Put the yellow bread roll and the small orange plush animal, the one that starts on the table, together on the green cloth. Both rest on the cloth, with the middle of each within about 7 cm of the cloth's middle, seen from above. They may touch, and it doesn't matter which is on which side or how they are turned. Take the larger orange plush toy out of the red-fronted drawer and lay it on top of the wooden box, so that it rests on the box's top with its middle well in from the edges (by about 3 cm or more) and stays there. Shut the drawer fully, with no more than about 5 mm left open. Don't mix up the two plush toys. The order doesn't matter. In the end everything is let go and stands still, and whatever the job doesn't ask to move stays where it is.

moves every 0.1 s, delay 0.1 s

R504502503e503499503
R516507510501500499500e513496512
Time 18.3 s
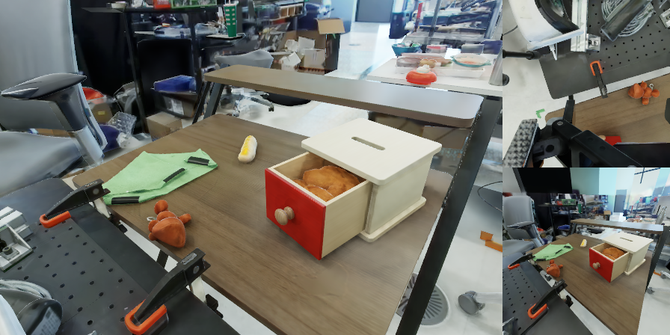C531 R469495307486597482446507584088e382401253

R534516521502499497500e528492524
R554527533503498496500e547490539
R572540543504497496500e566491553
R585555550505497496500e583496564
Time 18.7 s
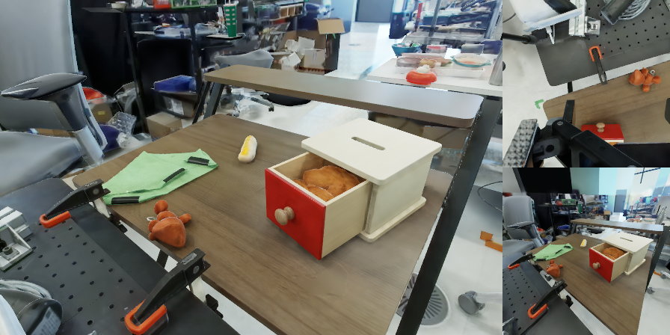C531 R479501314491599486445507583088e391400260

R592569553506496497500e595505569
R592581553507496497500e602516568
R587587551507497498500e602527562
R579588546508497498500e596536553
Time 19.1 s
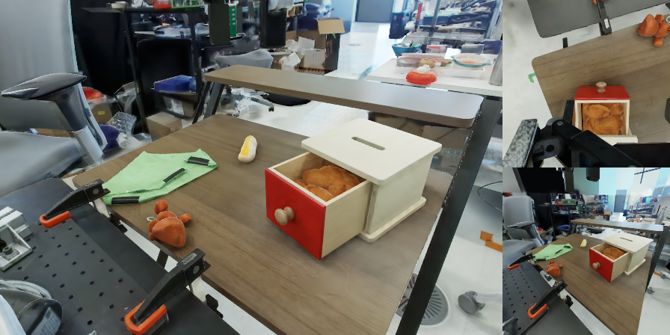C531 R500518326497600491443506582088e410401274

R567581539508498498500e584540543
R554568532508498499500e568538531
R538547523506499499500e547529520
R525524516504499499500e528518510
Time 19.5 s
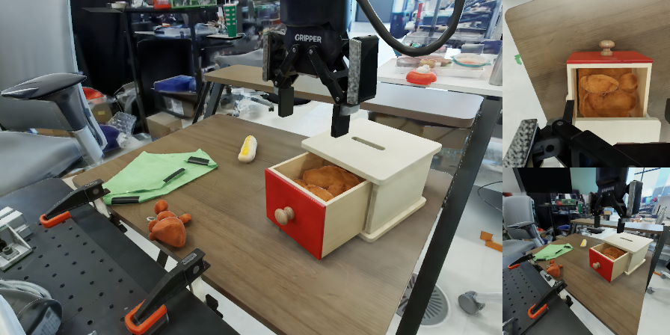C531 R518542336499600497442502582088e433410287

R515507511503499499500
R509498507
R507495505
R505496503
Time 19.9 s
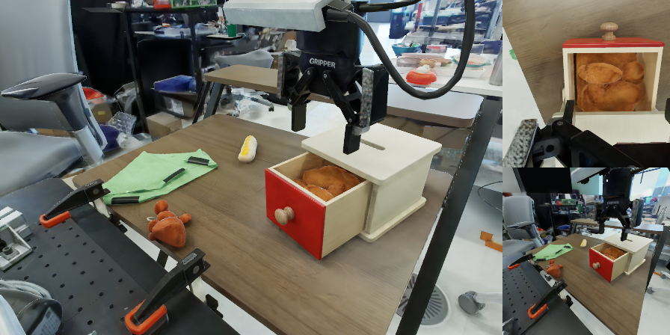C531 R521547339500600498442501581088e438414289

R504497502
R503498501
R502499500
hold
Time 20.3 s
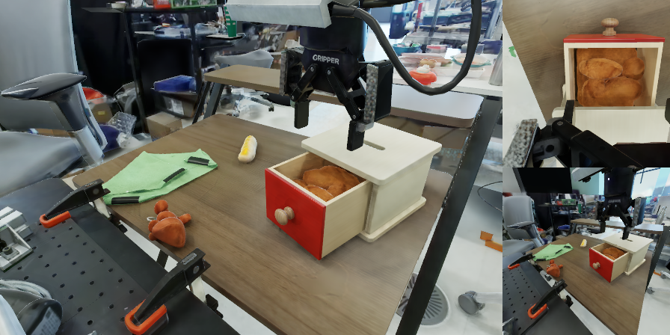C531 R523546339500600499441501581088e439414289

hold
hold
hold
hold
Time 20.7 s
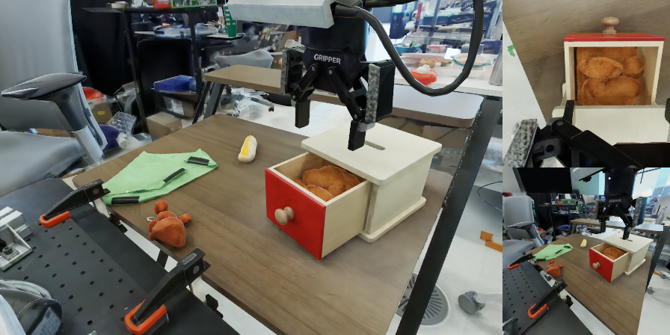C531 R523546339500600500441500581088e439414289

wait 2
R500508499500500500466
R501516499500500500466
R502526498500500501469
R502533497500500501479
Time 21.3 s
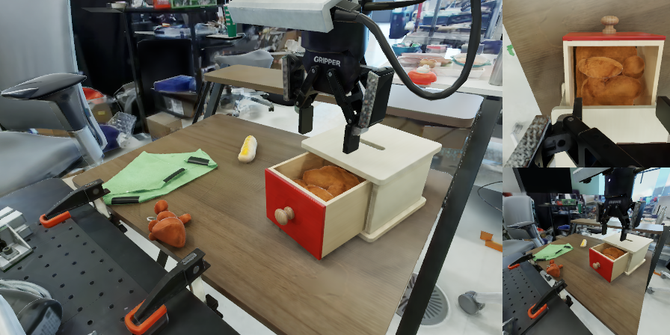C531 R523548339500600500441500581065e440415289

R502536497500500500489
R503533498
R502524499
R502519499
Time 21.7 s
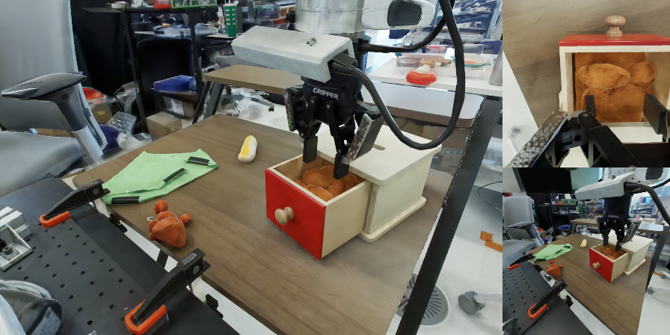C531 R523557339500600501442499581053e444418291

R502515498
R503513498
R503512498
R502512497
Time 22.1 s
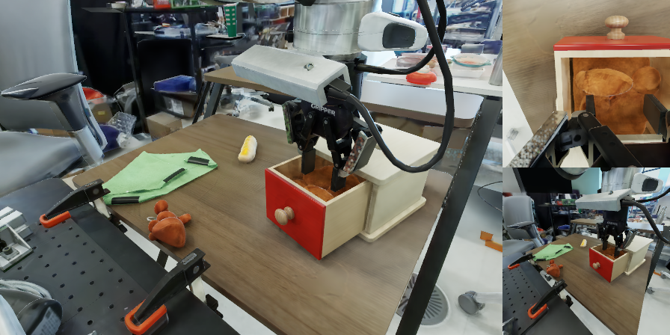C531 R522561339500600501442499581053e446420292

R501512497
R500512496
R499510496
R500507496
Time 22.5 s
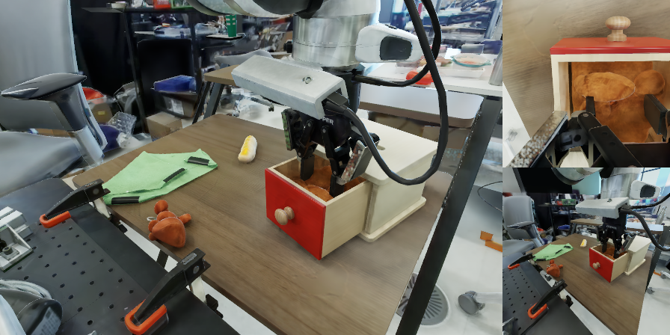C531 R522564339500600501442499581053e447421292

R500504496
R500502496
R501502496
R500502496
R500502496
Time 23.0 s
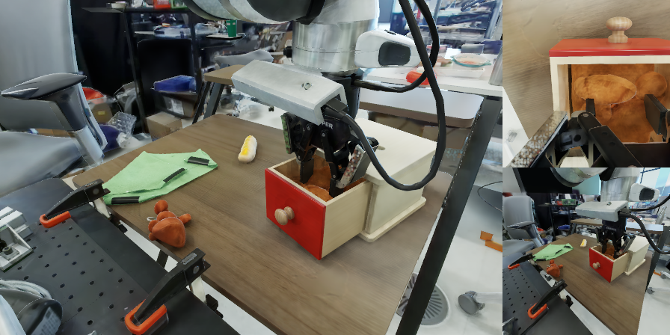C531 R522565339500600501442499581053e448422293

R500502497
R499501498
hold
hold
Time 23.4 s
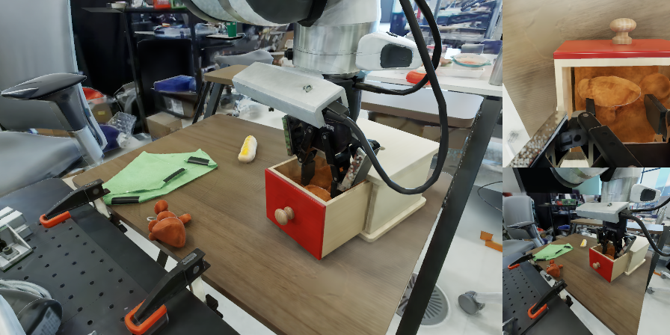C531 R522565338500600501442499581053e448422293

hold
hold
hold
R500499500500501500460
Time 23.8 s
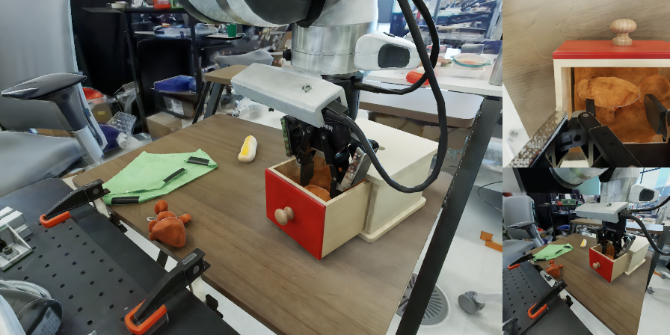C531 R522566338500600500441500581053e447422293

R500499500500501500460
R500499500500501500460
R500499500500501500460
R500499500500501501466
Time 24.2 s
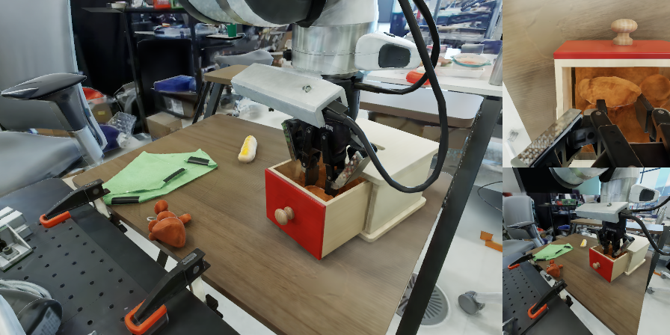C531 R522566338500600500441500581034e448422293

R500499500500501501466
R500499500500501501466
hold
hold
